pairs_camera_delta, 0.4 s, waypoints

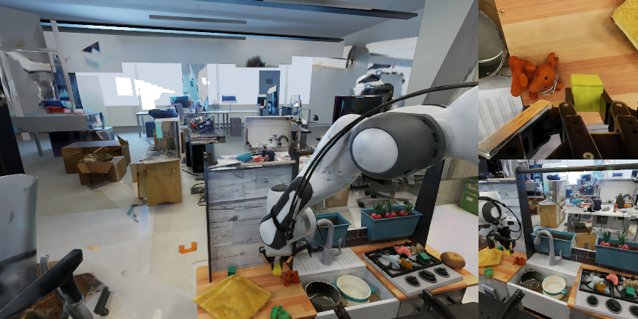R 144 412 854, 2 93 36, -100 4 -4, 30. Camera 711, 0 -96 -28

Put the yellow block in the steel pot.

position x=+161 y=+3 z=-13 rotation rx=+6.5 ry=+16.1 rz=+3.0 grip=-29
